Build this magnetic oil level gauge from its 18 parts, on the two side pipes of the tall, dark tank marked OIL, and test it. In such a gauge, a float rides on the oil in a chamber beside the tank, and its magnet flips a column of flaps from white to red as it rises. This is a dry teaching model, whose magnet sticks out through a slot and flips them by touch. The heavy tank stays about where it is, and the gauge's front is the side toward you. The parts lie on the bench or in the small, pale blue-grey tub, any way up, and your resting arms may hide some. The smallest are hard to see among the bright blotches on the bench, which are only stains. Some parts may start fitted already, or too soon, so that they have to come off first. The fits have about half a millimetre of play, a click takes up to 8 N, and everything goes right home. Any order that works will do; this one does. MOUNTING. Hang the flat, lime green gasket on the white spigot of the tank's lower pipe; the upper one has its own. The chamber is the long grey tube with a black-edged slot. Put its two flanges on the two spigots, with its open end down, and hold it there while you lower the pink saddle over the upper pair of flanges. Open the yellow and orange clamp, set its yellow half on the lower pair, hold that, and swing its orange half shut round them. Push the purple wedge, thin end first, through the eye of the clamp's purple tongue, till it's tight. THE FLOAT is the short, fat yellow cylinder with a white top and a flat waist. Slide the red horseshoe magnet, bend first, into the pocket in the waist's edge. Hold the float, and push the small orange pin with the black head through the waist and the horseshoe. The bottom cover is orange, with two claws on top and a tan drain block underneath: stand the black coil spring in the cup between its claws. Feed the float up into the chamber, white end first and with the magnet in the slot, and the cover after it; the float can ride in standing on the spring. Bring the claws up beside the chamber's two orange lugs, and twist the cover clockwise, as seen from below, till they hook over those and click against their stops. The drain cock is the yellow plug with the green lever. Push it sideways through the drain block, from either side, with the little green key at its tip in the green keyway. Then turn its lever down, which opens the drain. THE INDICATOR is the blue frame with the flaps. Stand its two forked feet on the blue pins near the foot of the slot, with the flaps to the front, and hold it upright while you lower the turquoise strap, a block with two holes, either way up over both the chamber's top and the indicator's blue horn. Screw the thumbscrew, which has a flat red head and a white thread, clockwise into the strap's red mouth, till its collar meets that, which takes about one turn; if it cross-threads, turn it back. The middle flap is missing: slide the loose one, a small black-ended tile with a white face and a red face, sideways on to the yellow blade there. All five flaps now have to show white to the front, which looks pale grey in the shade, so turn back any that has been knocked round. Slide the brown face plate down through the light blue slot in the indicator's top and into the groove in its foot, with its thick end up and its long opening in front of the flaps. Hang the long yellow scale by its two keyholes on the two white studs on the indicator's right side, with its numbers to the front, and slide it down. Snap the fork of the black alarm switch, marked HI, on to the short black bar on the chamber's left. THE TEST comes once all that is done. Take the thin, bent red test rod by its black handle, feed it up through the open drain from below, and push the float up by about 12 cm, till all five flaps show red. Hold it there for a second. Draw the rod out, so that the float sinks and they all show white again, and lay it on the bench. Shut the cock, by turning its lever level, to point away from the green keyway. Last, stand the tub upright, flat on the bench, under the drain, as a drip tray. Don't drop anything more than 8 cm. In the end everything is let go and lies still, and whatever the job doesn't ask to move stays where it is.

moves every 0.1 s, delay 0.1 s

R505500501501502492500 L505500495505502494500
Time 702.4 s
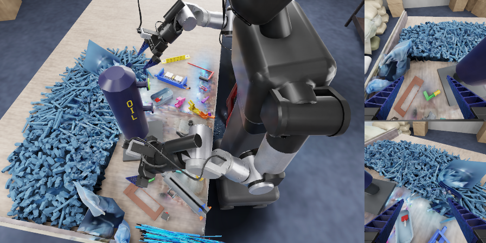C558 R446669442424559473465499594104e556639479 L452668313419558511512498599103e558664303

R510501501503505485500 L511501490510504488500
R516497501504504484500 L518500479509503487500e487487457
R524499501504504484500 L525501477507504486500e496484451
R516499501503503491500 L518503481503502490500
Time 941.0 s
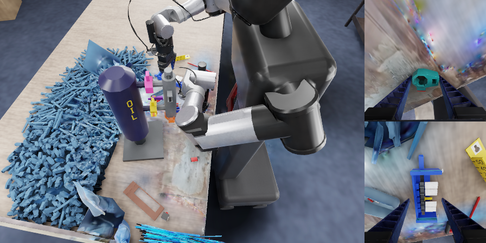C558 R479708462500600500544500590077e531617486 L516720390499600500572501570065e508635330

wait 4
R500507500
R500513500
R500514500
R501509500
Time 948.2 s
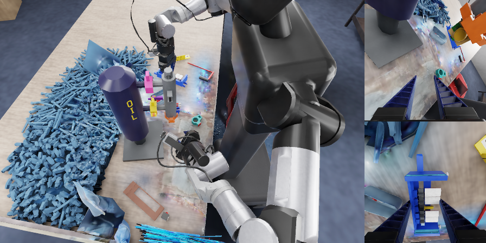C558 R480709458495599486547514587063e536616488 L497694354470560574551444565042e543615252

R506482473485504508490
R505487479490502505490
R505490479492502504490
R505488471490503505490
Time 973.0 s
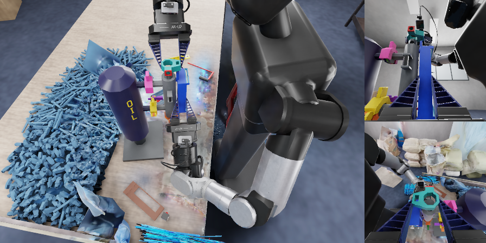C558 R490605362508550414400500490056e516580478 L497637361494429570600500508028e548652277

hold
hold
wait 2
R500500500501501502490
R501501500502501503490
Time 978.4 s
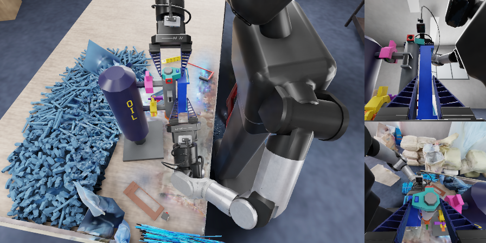C558 R489614363506550414400497492065e517582480 L497637361493430571600500509036e548652276

L501497499
L501497499
L501497499
L501497500
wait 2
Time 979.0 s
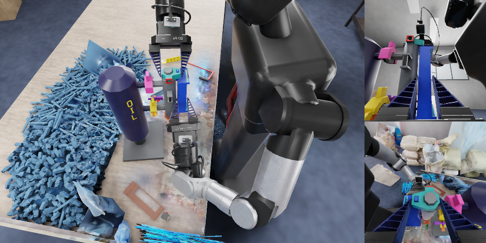C558 R489614362505550414400497492065e518582480 L498636361494429571600500509035e548652276

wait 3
R500494510 L500508492
R499488520 L501516484
R497483514493499500460 L500519485496501494479
R497482504485497499460 L501517490493502487479
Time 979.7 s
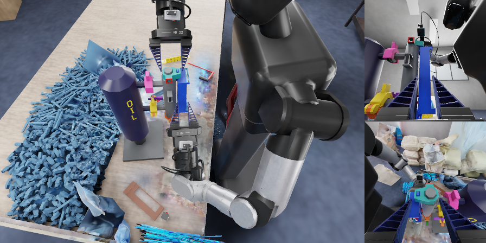C558 R489611367506549413401496491059e521581482 L498639357493429570600499509031e549651276

R493490506482500498469 L504516491492503484488
R489497510482504499488 L507517493492503483500
R485509516485509499500 L508519493492503482500
R483517519486512499500 L509521493492503482500
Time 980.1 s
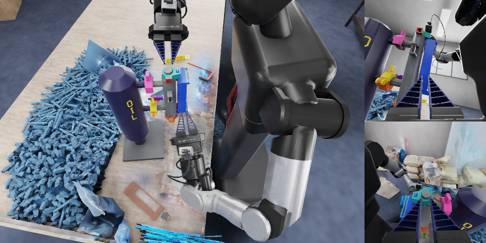C558 R485608371503523403400494495022e529587488 L499648353479442579597475507015e556645267

R483523521490514499500 L509521494493502484500
R484527522494514499500 L509520495494502486500
R488522517496511499500 L508516497495502489500
R488522517498511499500 L508516497495502489500
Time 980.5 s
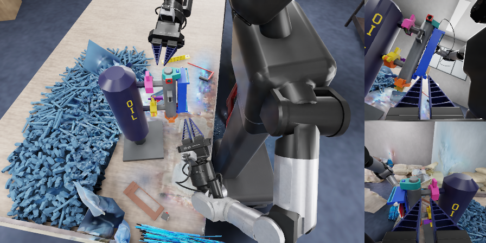C558 R479617379485511402401494515022e539591492 L502655351471455584591458508015e560640262

R487524518499512500500 L509518496495502488500
R487525518499512500500 L509519496495502488500
R488525518499512499500 L509519497495502488500
R487526519501513499500 L509519497494502488500e509491494
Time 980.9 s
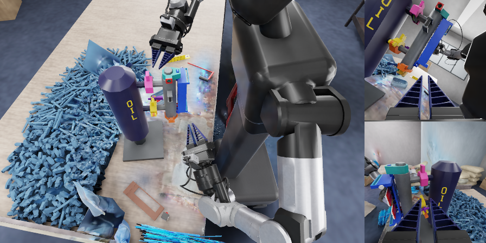C558 R474626385470510405405494530022e544594493 L505662350467465588584447510015e563636259

R488526519502513499500 L509519496494501488500
R489527518502512499500 L508518496495501488500
R489528518503512499500 L509518497495502488500
R489527518503512499500 L510518497495502488500
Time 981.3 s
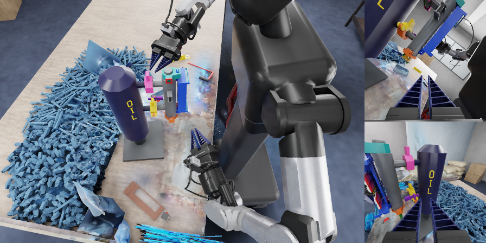C558 R468639394451515414413493548022e551601494 L509670348464479591573433513015e565632256

R490527517504512499500 L510518497495502488500
R490528518505512498500 L509518497495501487500
R491527516505510498500 L509517498495501488500
R492528516506510497500 L509516498495502488500
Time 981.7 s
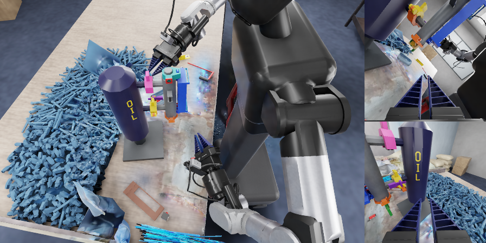C558 R463651402438522425422490561022e556607494 L512678347463492593562423518015e565628254

R492530517507511496500 L509516498494502487500
R494527515506510497500 L508514498494502489500
R495527514506509496500 L508512499495502489500
R495530515507509495500 L507513499494502487500
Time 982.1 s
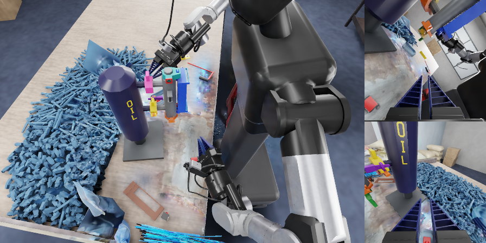C558 R460663409429533438431488572022e556611493 L515684346465505594548416523015e564624252

R496526513507508495500 L507511499495501489500
R497527513507508494500 L506509499495501489500
R497530514509508493500e494513496 L506510499494502486500
R498524511507506494500e496513496 L504506499495502489500
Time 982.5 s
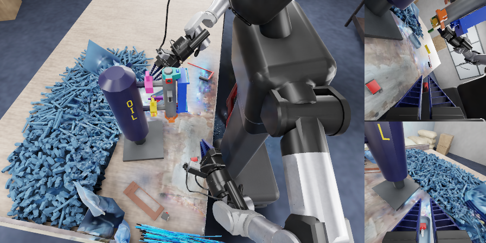C558 R459676415426546452439483578022e553614492 L518688346469519593533410530015e562619250

R500523510506506492500 L503504500495502489500
R501530513509507490500 L503505499493502486500
R500521509507505493500 L502502500495502490500
R502521508506504491500 L502500500499501496500
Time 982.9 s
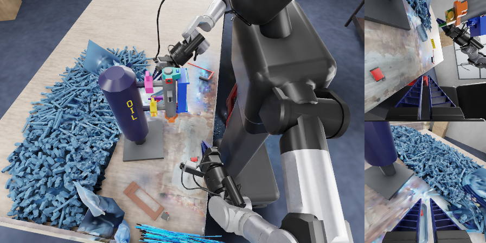C558 R459686420428559464444482581022e548617491 L518690345475531592520409536015e558615249

R504528511509504487500
R506529510509503485500
R508526507508502484500
R510522506507500484500
